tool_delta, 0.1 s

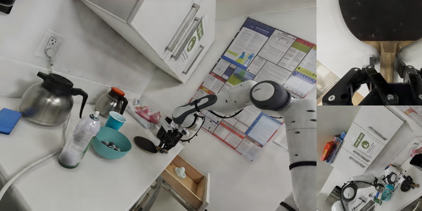R 254 366 923, 0 100 0, -40 0 92, 44. Camera 380, 9 14 99, 84 -54 0

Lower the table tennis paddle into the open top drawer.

R501505503500500500493
